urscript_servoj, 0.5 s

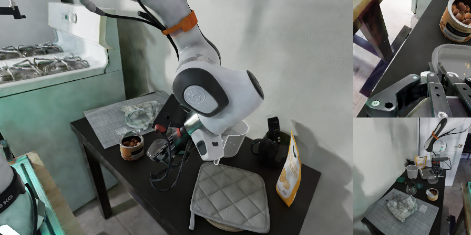R joints -7 18 -22 -132 29 113 10, 359 -109 92, -28 55 -79, 88 48 3, 7. Camera 91 -429 502, 61 58 -54, 70 -71 4
servoj([-0.1241, 0.3132, -0.3825, -2.3122, 0.5048, 1.9734, 0.1745])
rq_move(234)

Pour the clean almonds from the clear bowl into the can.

servoj([-0.2234, 0.5726, -0.3351, -2.1604, 0.6540, 1.9208, 0.0060])
rq_move(255)
